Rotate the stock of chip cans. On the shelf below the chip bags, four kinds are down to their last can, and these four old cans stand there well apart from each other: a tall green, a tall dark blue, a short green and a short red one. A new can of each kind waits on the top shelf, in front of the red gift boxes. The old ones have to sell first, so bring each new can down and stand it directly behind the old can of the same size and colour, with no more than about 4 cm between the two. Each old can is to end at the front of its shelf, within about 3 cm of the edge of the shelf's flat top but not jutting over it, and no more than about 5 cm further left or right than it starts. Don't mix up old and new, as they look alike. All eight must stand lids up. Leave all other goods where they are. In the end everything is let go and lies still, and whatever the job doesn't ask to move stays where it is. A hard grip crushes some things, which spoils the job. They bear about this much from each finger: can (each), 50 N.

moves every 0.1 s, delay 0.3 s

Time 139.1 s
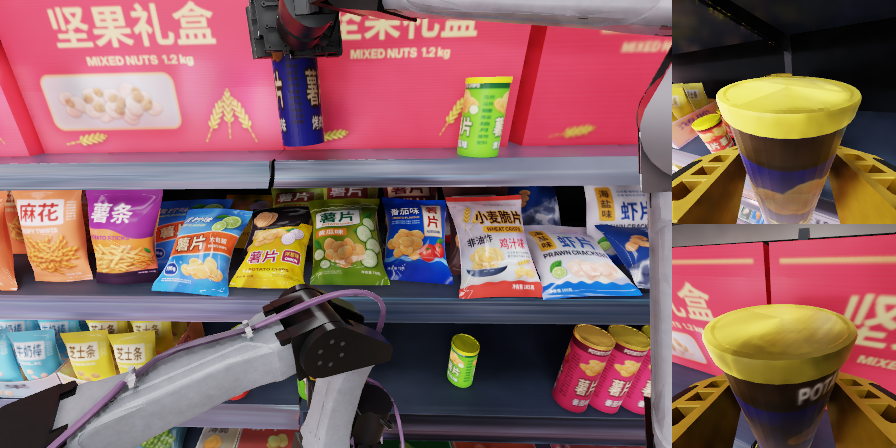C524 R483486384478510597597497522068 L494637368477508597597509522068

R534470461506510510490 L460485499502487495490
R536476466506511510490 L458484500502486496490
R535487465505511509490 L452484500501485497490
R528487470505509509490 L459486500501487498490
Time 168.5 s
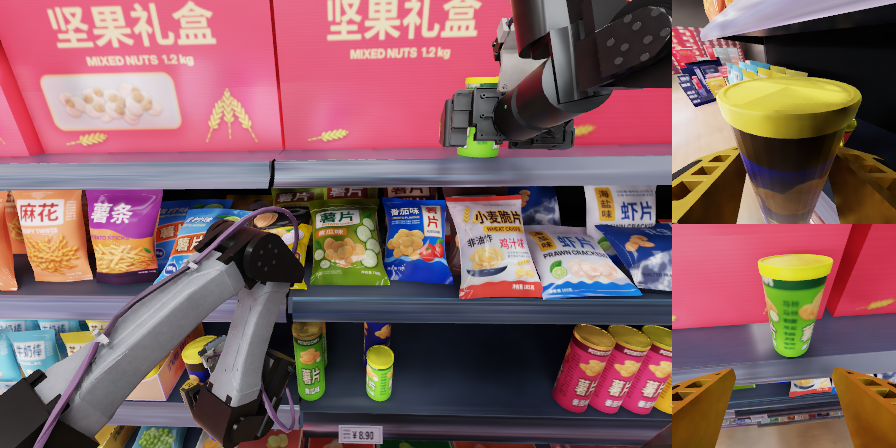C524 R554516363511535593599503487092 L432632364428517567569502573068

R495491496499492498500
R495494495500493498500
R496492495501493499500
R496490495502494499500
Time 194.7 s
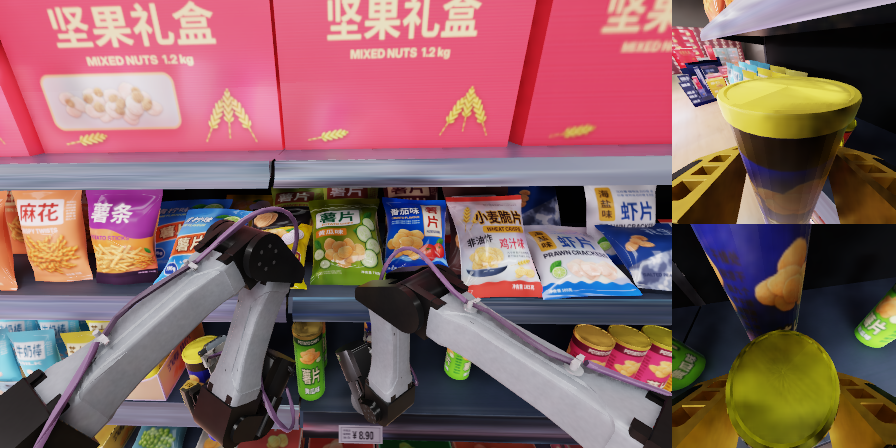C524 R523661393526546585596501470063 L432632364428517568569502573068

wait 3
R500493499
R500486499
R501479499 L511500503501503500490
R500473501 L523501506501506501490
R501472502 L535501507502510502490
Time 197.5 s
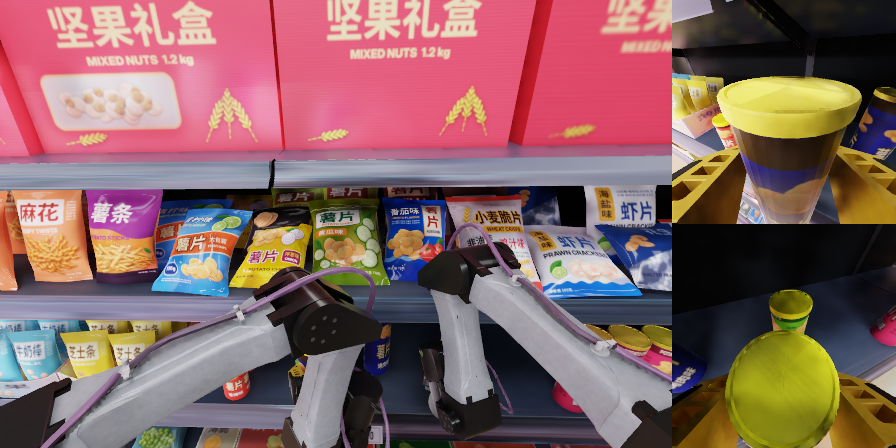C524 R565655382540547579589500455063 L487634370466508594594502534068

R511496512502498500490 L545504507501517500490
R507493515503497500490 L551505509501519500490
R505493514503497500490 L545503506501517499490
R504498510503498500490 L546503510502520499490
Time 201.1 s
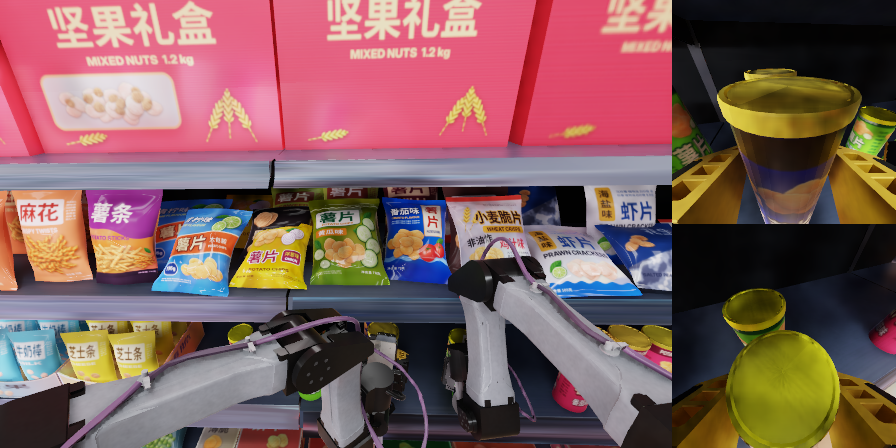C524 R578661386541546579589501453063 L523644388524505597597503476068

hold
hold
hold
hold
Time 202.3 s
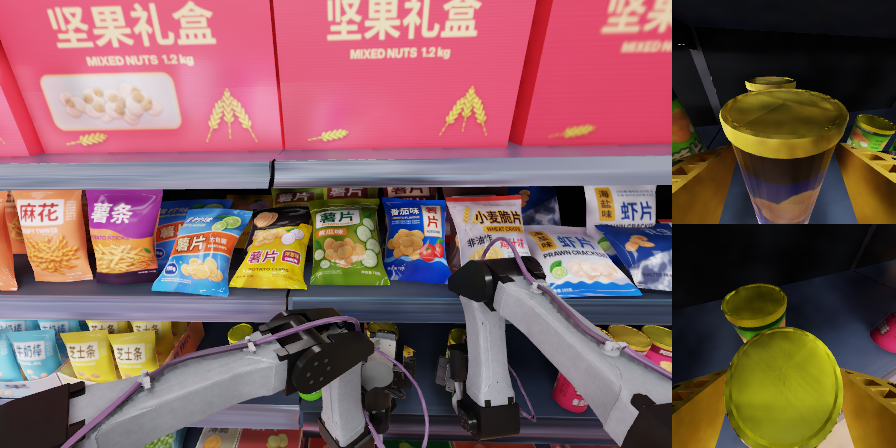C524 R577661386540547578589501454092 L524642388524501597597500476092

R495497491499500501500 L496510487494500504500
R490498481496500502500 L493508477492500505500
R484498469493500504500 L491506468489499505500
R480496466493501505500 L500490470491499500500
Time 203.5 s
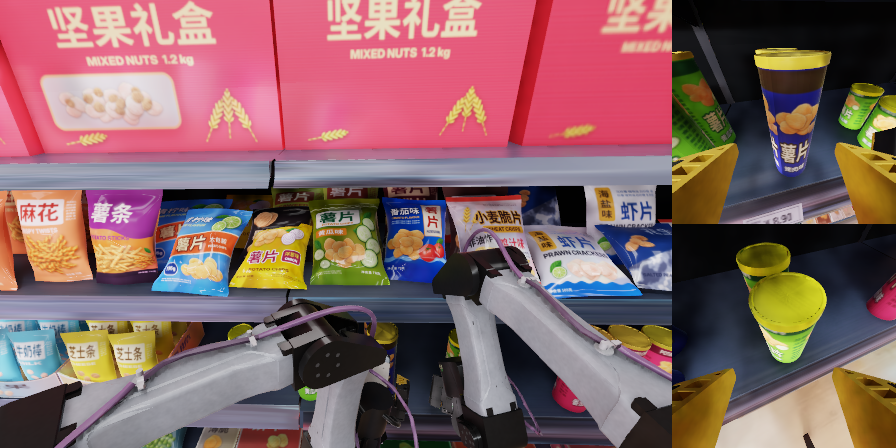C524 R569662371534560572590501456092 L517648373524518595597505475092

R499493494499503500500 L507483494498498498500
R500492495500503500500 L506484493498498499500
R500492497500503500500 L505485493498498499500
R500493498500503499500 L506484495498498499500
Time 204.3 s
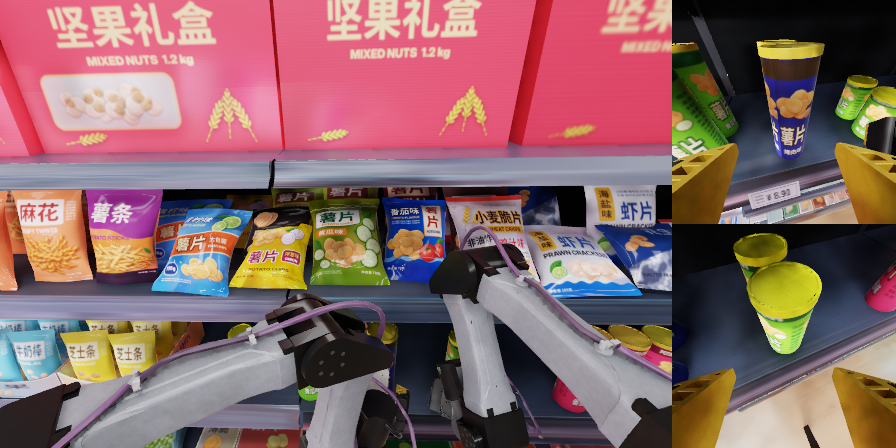C524 R568662368534562570589502455092 L516648367524523594597504475092

R502499498 L507485500
R501500498 L507485501
L505489501
L501496500
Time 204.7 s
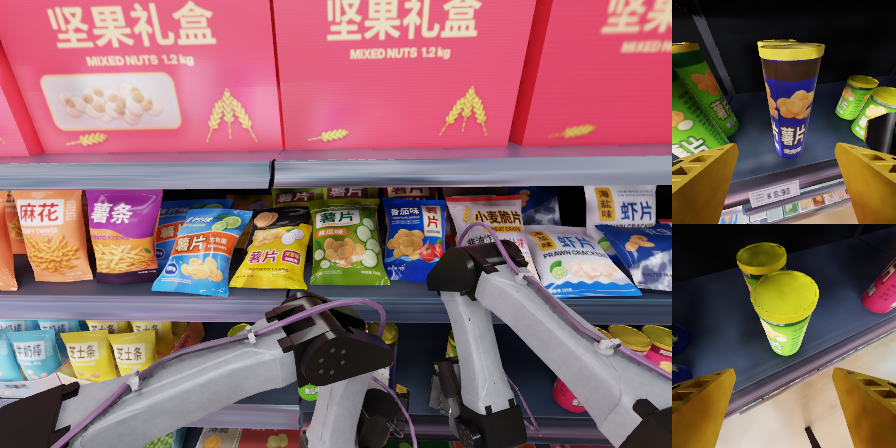C524 R568660368536561570588502453092 L516647367523524594597504475092

L497503499
L497505499
L499503499
L499503499
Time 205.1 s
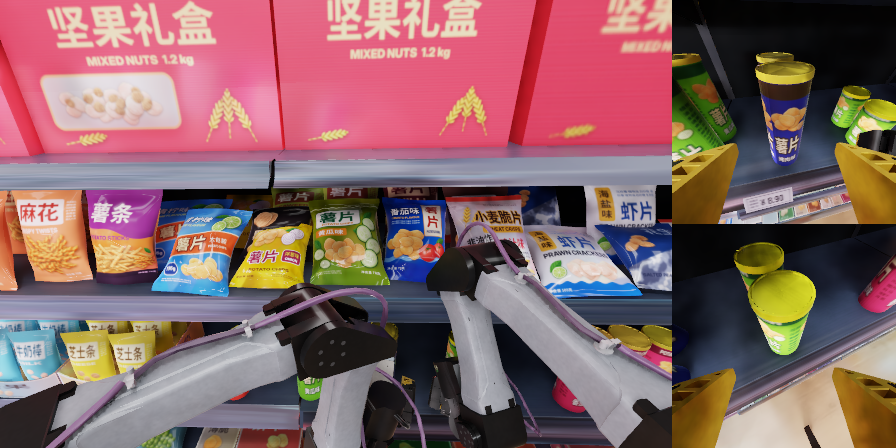C524 R568660367537561570588501453092 L519643368523522595597501477092

L499502499
L499502499
L499502499
L499502499
L499502499
L499502499
L499502499
L499502499
L499502499
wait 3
L488502502501495500500
L477502504501489500500
L465502506502484500500
L457503508503480499500
L454502509503479499500
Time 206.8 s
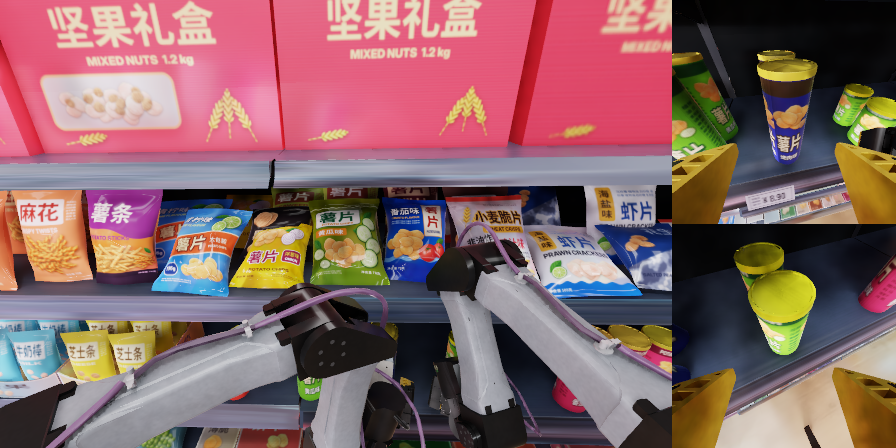C524 R568660367537561570588501453092 L518643368521523595597502478092

L450503510504478499500
L447504510503477499500
L449504509504478499500
L459503506503482499500
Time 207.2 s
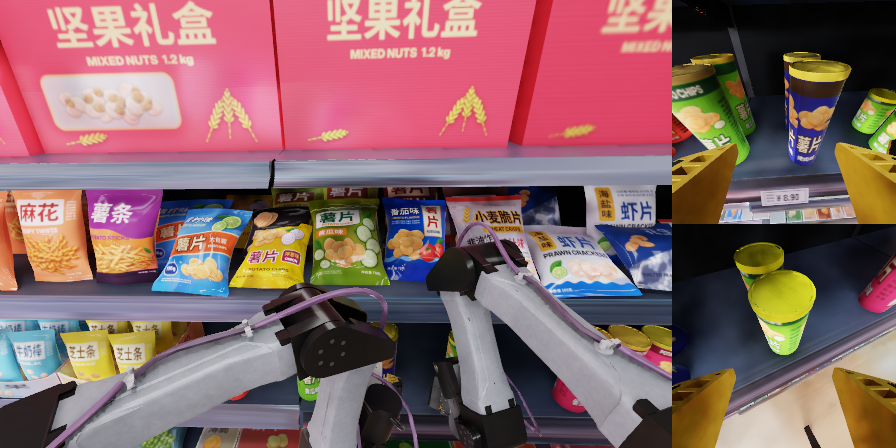C524 R568660367537561570588501453092 L510643369507520598600503492092

L465504504503485500500
L468504503502487500500
L470504503502488501500
L471504502501489501500
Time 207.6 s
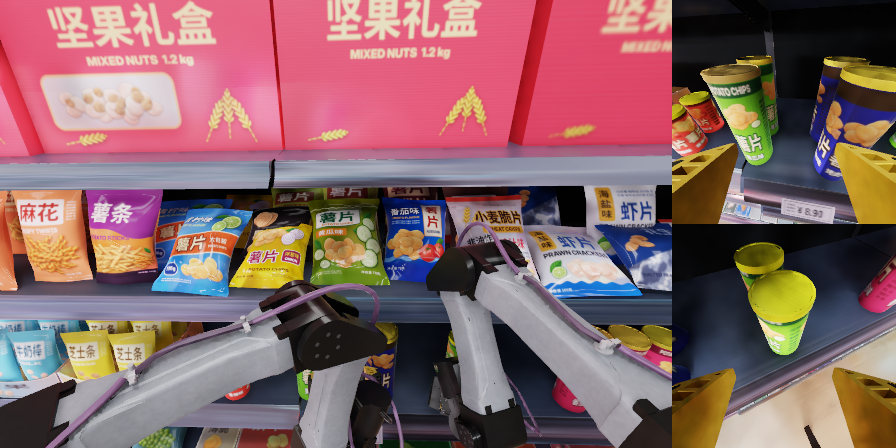C524 R568660367537561570588501453092 L499643371490517598600502510092

L474505502501490501500
L476505501501491501500
L478505502501492501500
L477506502501492501500
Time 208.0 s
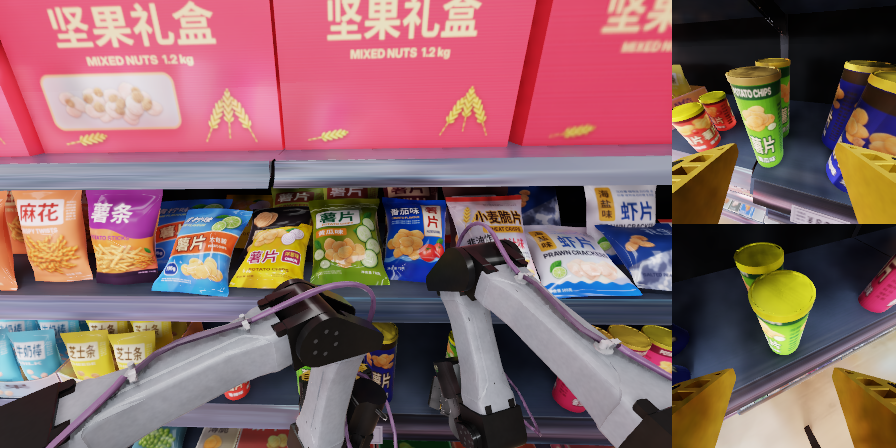C524 R568660367537561570588501453092 L494642372482515597598502518092

L478506502501492501500
L481505501500493500500
L485504501500495500500
L488504501500496501500
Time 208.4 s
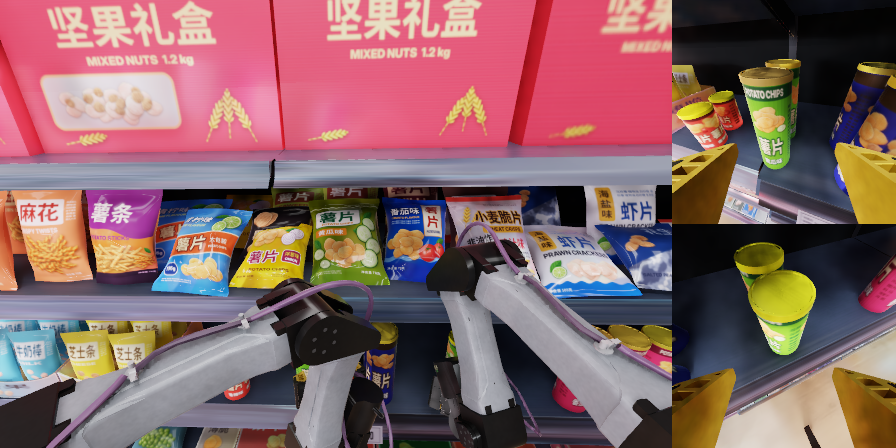C524 R568660367537561570588501453092 L490642372477514596597502523092

L489504501500496501500
L489504502500496501500
L490504502500496501500
L491504501500497501500
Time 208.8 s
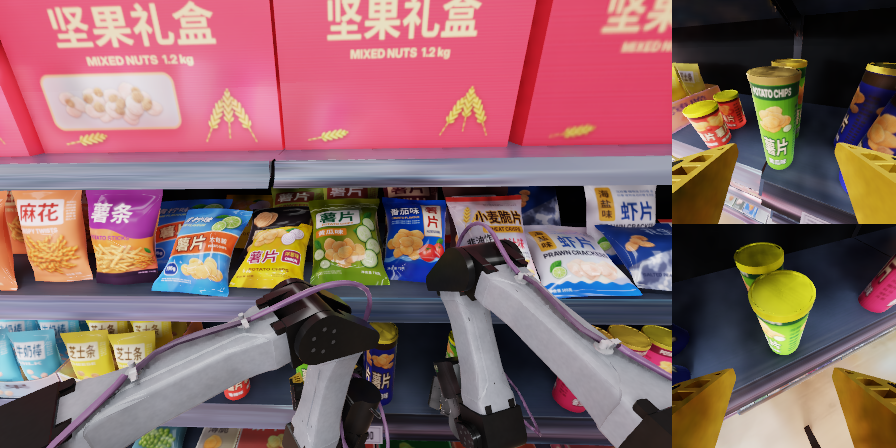C524 R568660367537561570588501453092 L489643372475514596597501525092

L494504500
L498503500
hold
L502499501
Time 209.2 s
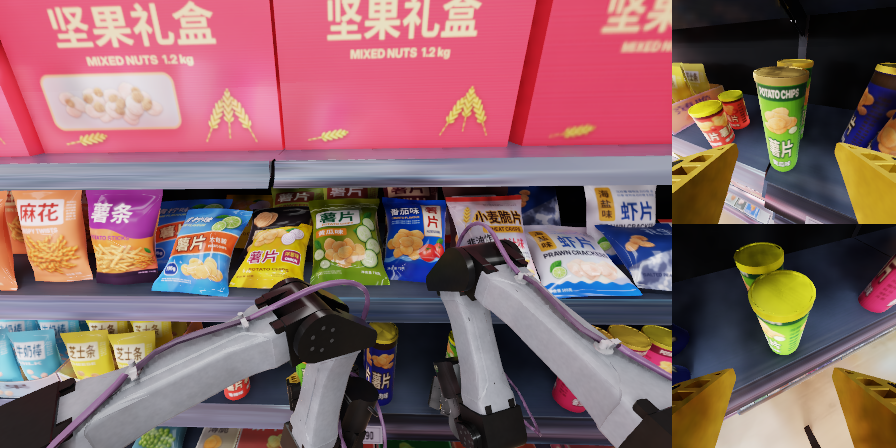C524 R568660367537561570588501453092 L487643373472514595596502528092

L502499501
hold
hold
L497499512
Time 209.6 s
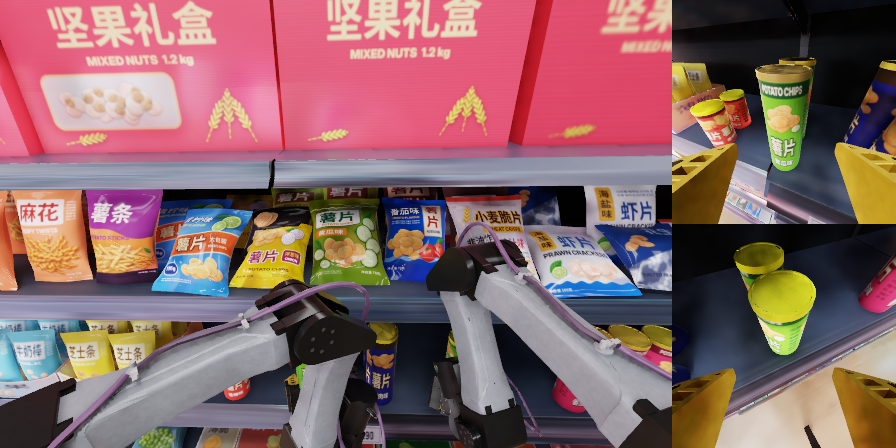C524 R568660367537561570588501453092 L486644373472514595596502528092

L493499524
L489499533
L491500534
L498500524499505501500
L504500520499506501500
L506499518499507500500
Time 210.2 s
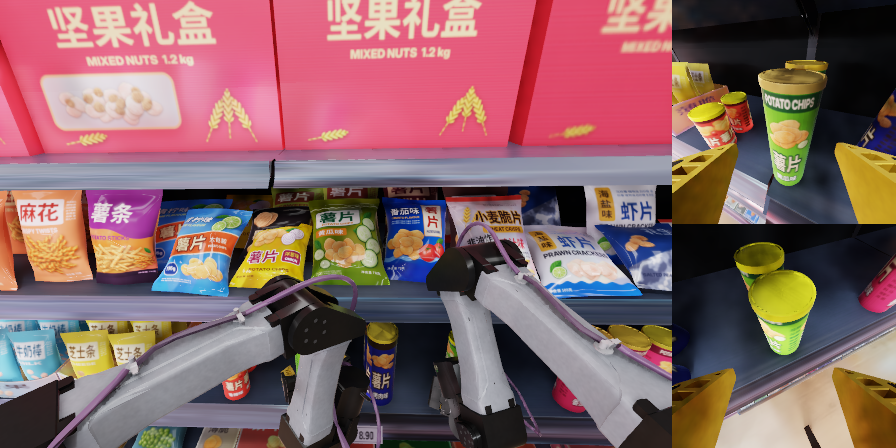C524 R568660367537561570588501453092 L482643380467513593594501533092

L506499518500507500500
L503499516500506500500
L504500513500505501500
L506500510500506500500
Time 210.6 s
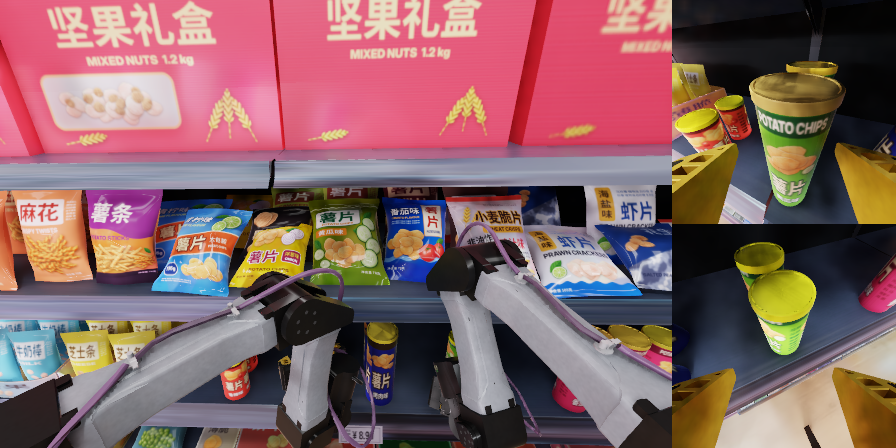C524 R568660367537561570588501453092 L480643386467514593594501533092

L506499510500506500500
L505499510500505500500
L504499511500505500500
L505499510500505500500
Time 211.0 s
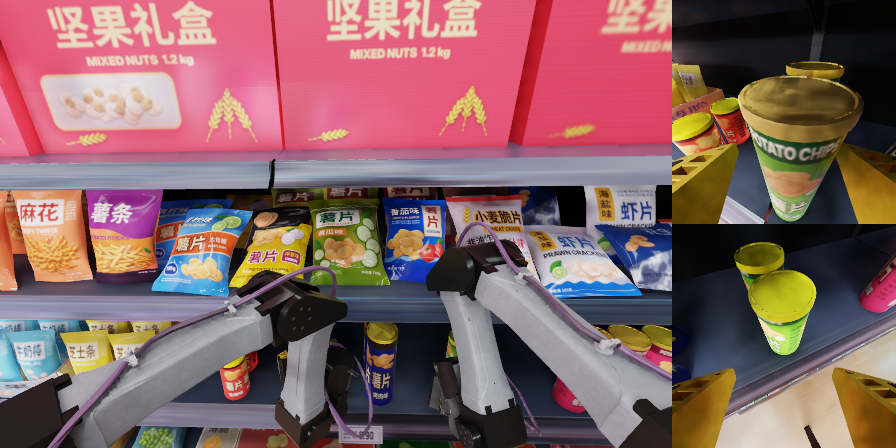C524 R568660367537561570588501453092 L479644390467514594595501533092

L506500506499505501500
L506500504499505501500
L507501502499505501500
L507501502499505501500
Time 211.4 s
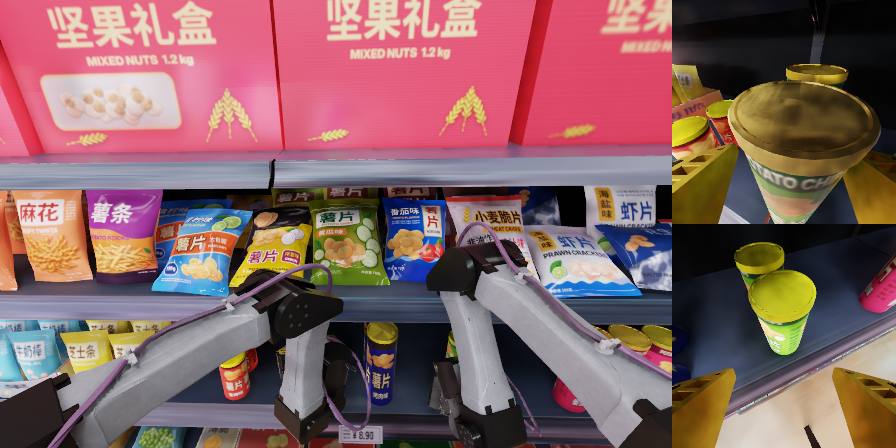C524 R568660367537561570588501453092 L478643392468513594595501533092

L507501502499505501500
L507501502499505501500
L506500502500504501500
L504500501
L502499501
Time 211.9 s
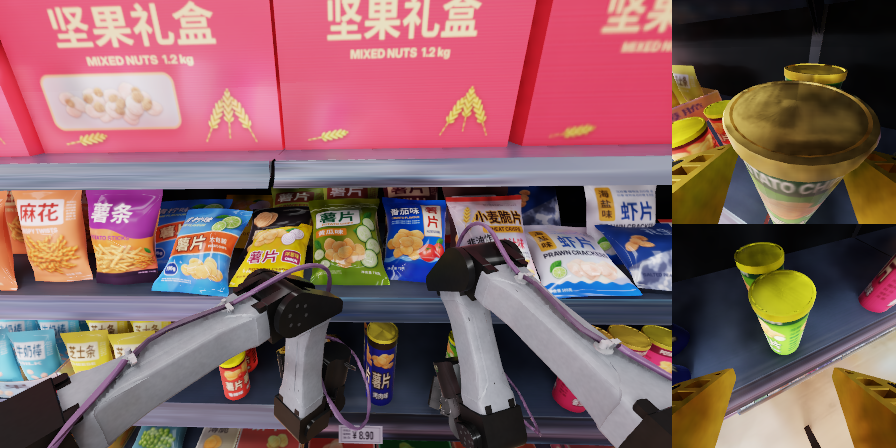C524 R568660367537561570588501453092 L479643393469514594595501531092

L501498500
L501497501
L500498500
hold
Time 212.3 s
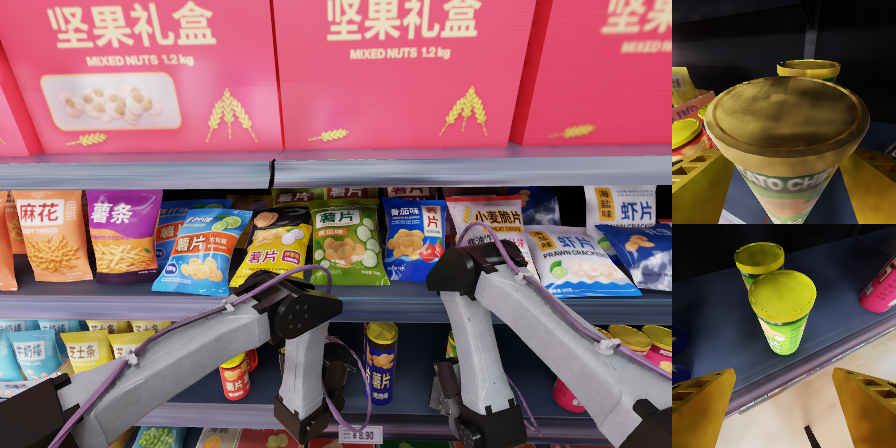C524 R568660367537561570588501453092 L480644393472514595596503528092

hold
hold
hold
L500500500500500500493
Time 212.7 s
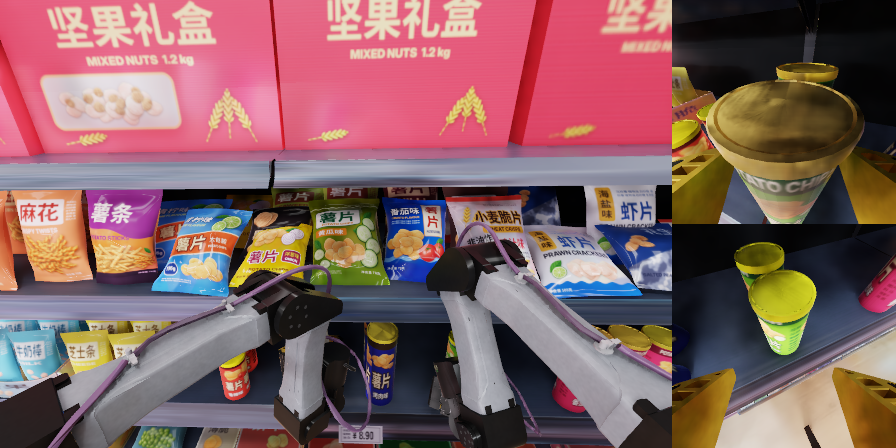C524 R568660367537561570588501453092 L480643393472514595596502528092

L500500500500500500493
L500500500500500500487
L500500500500500500487
L500500500500500500487
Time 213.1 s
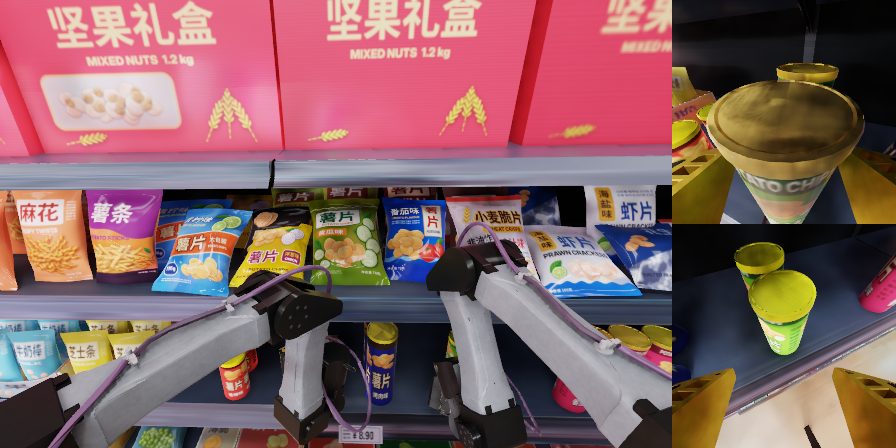C524 R568660367537561570588501453092 L480643393472514595596502528088

L500500500500500500487
L500500500500500500487
L500500500500500500487
L500500500500500500493
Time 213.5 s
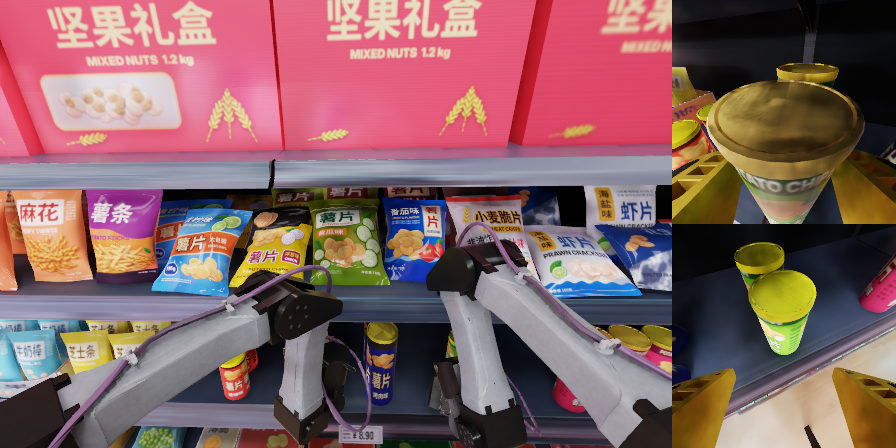C524 R568660367537561570588501453092 L480643393472513595596502528070

L500500500500500500493
L500500500500500500493
hold
hold
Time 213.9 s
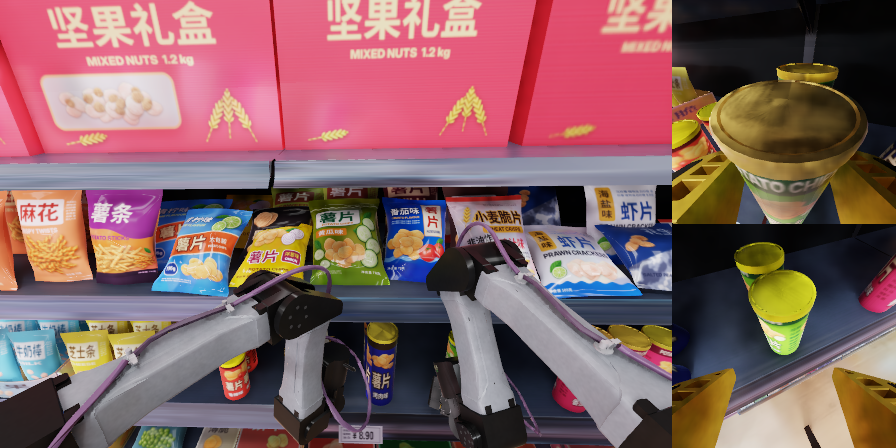C524 R568660367536561570588501453092 L480643393472513595596502528068

hold
L500488500
L500475500
L500473498
L504470499
L510476502
L512481502503499497490
L511482504503499497490
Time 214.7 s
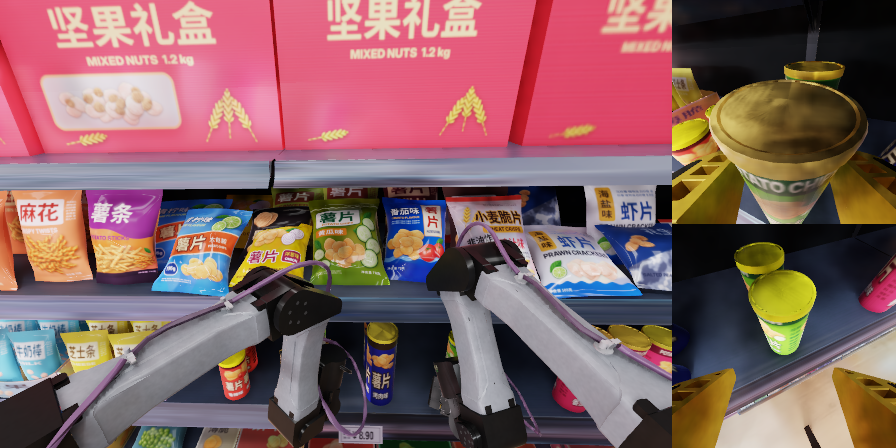C524 R568660367536561570588501453092 L478643391472515595596504528068

L511486504503499497490
L510489505503499497490
L509491505503498497490
L508493504503498498490
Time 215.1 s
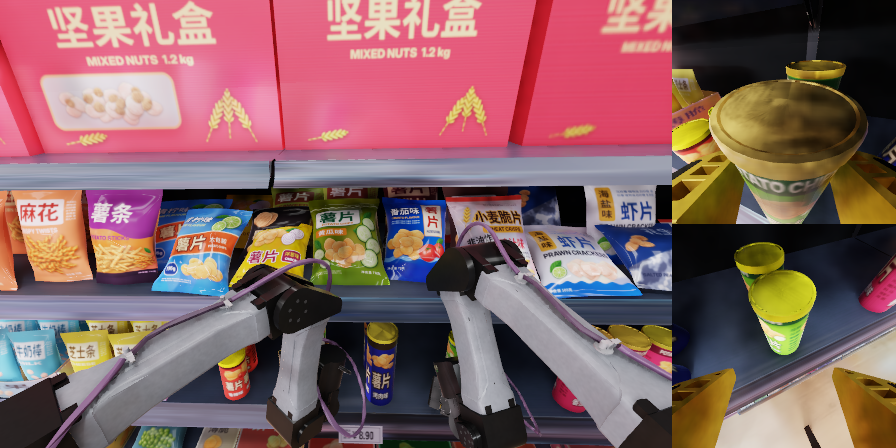C524 R568660367536561570588501453092 L477643390472516595596505528068

L506498501
L504502499
L502506497
L502503497
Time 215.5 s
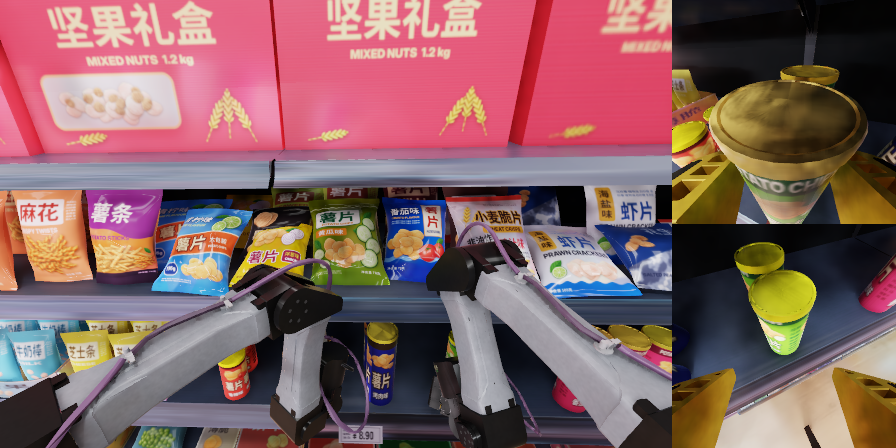C524 R568660367536561570588501453092 L479642392472515595596503527068

L502499498
L502499498
L502499497
L502499498
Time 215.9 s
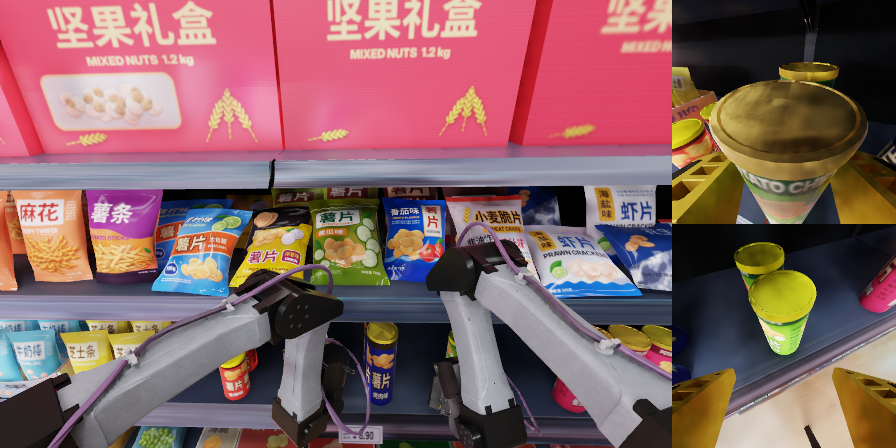C524 R568660368536561570588501453092 L479643392472514595596502528068

L501499498
hold
hold
hold
hold
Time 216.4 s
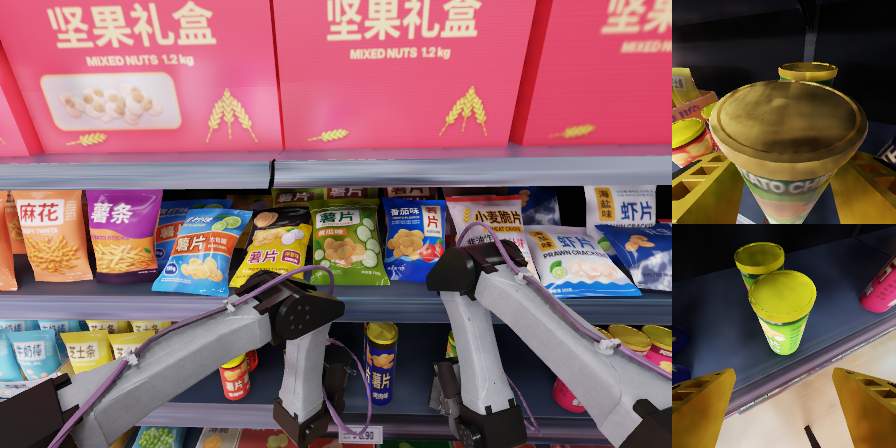C524 R568660368536561570588501453092 L480643391471514595596503528068

hold
L501502500500500500526
L501504500500500500526
L501504500500501500518
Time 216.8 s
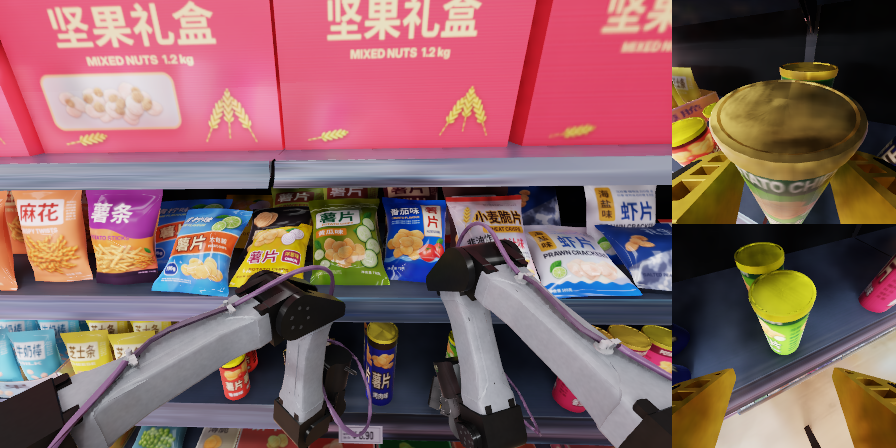C524 R568660368536561570588501453092 L480643391471514595596502529068

L499505499
L498506498
L498506497
L498507497
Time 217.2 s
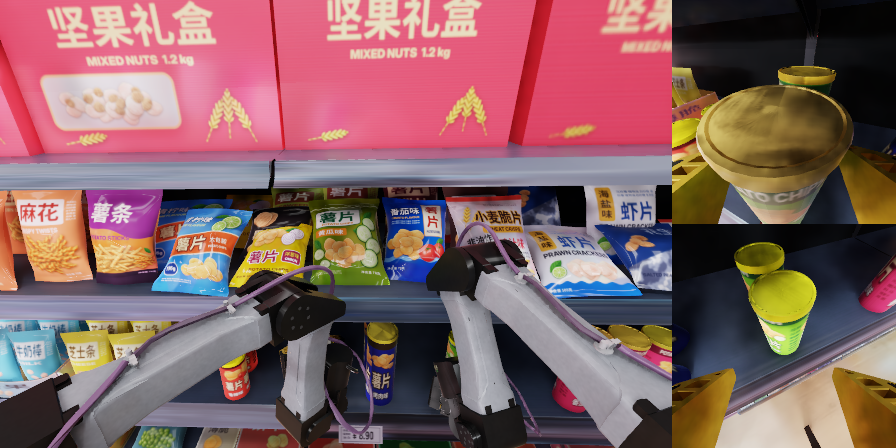C524 R568660368536561570588501453092 L480643392470513595595501530092

L498507497
L502504487
L506500478
L510498468
L511495466
L510491472502498497500
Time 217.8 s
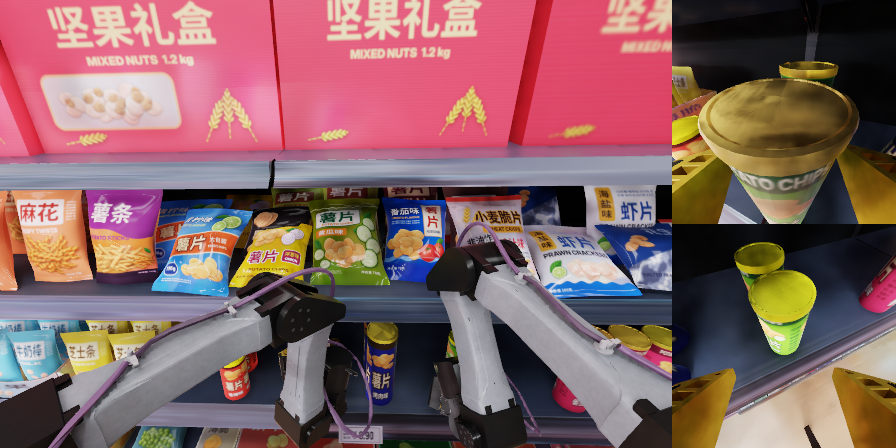C524 R568660368536561570588501453092 L480644390471514595596503529092

L506489478503497496500
L504488484503496496500
L504487489502496496500
L504487492502496497500
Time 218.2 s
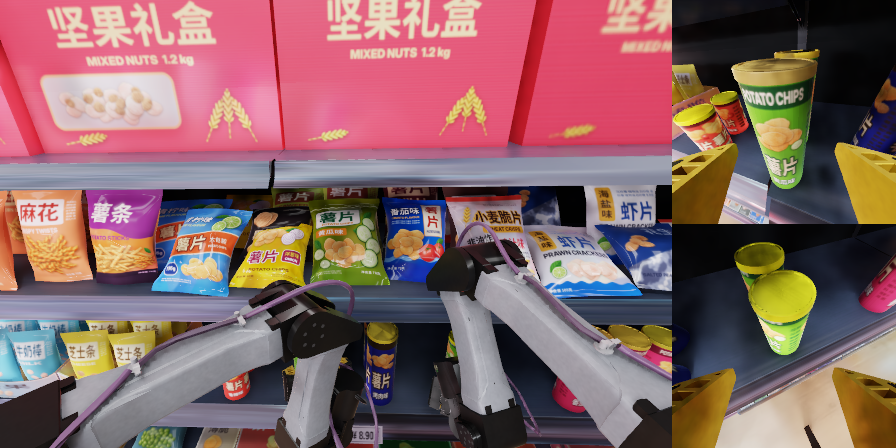C524 R568660368536561570588501453092 L484646378474515595597506525092

L505486494502497498500
L507484496502497497500
L507484497502498497500
L507484497502498498500
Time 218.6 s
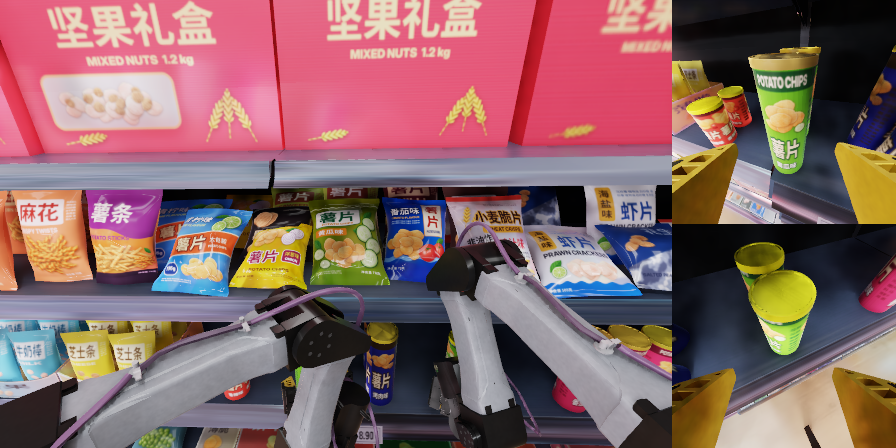C524 R568660368536561570588501453092 L484647373473515595596505527092

L507483498502498498500
L507483500502498498500
L507483502502498498500
L506483504502498498500
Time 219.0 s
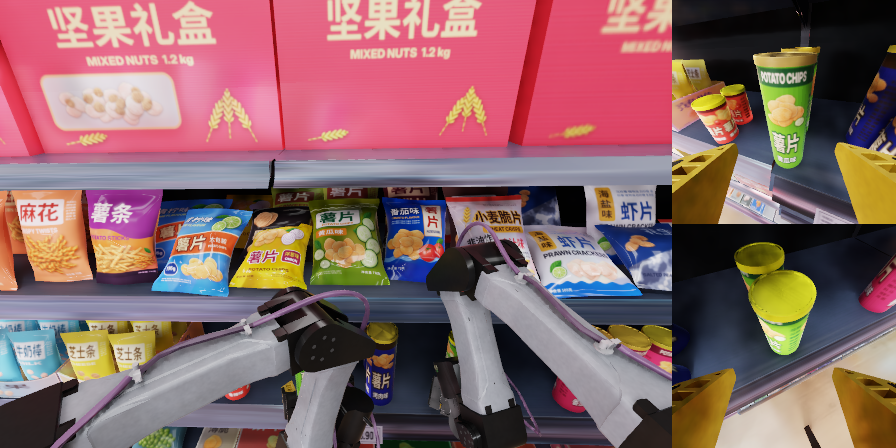C524 R568660368536561570588501453092 L484647371473515595596504527092

L506484504502498498500
L506484505502498498500
L506484505502498498500
L506485504502498498500
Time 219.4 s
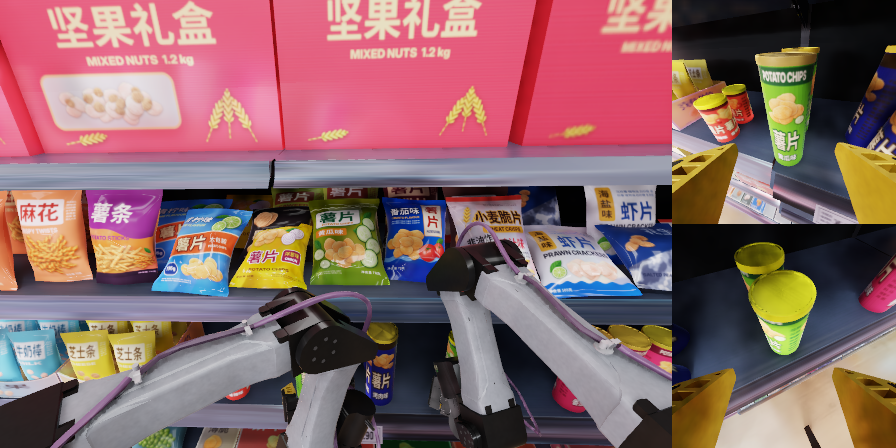C524 R568660368536561570588501453092 L485647370473515595596504527092

L504490503
L501497500
L498502498
L498503498
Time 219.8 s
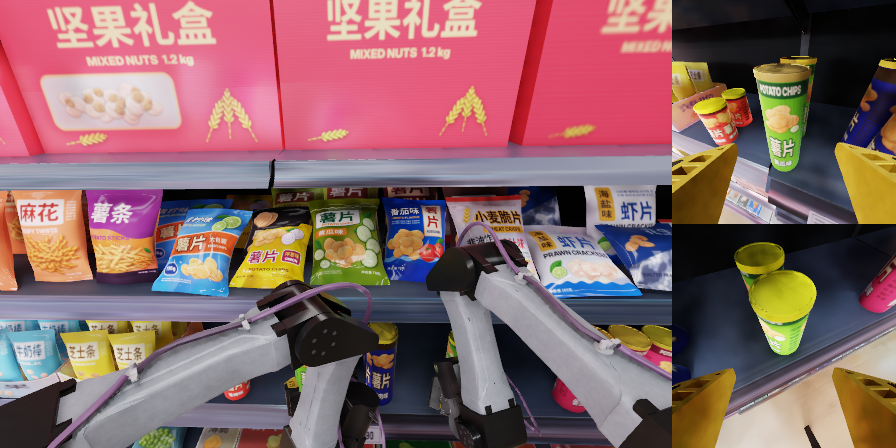C524 R568660368536561570588501453092 L486643371471514595596502529092

L499502499
hold
hold
hold
